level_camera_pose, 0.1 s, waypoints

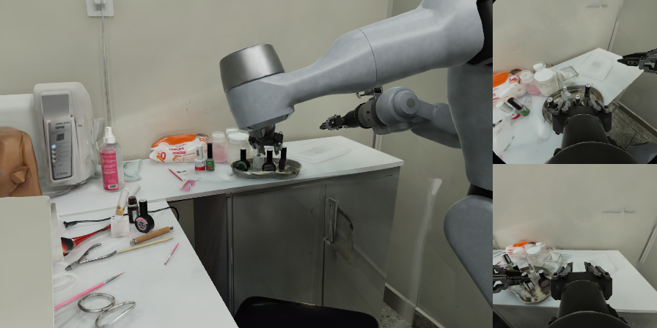R 244 309 1258, -40 37 84, 90 0 43, 34. L 72 372 1190, 18 64 74, 98 -1 -22, 34. Camera 438, 0 32 95, 100 0 0
R561577565460537584590500543034 L518593547518564574598499478034

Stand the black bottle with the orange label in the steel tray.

L515584540517564575598500479035
